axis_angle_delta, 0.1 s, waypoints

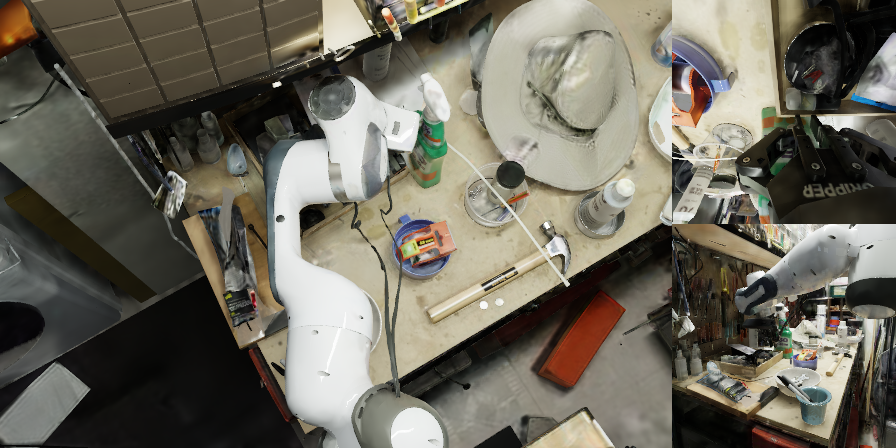R 730 -185 76, 0 -35 -94, 100 1 -1, 20. Camera 328 157 1273, 26 -15 -95, -49 -87 0

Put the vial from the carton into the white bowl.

position: 0.4 -0.5 -2.0; rotation: -0.71 -0.45 0.55 0.3; gripper: 2.0
